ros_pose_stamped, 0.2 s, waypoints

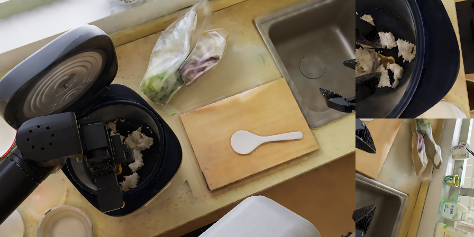R 384 -445 188, 77 30 -57, 39 -92 3, 92. L 391 126 111, 1 0 -100, 14 99 0, 46. Camera 161 51 1060, 28 -12 -95, -38 -93 0
right_pose: {position: {x: 0.3835, y: -0.4453, z: 0.1884}, orientation: {x: -0.866, y: -0.184, z: -0.459, w: 0.079}}
right_gripper: {position: 0.0924}
left_pose: {position: {x: 0.3914, y: 0.1256, z: 0.1111}, orientation: {x: 0.070, y: 0.998, z: 0.000, w: 0.003}}
left_gripper: {position: 0.0464}

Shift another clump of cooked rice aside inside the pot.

left_pose: {position: {x: 0.3914, y: 0.1256, z: 0.1114}, orientation: {x: 0.071, y: 0.997, z: 0.000, w: 0.004}}
left_gripper: {position: 0.0460}
